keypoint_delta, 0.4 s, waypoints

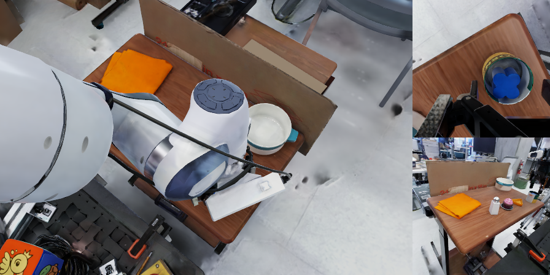R 36 720 219, 5 99 -9, -91 0 -41, 77. Camera 792, 0 90 44, 100 0 0

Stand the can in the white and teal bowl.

R501490500506500503492498497
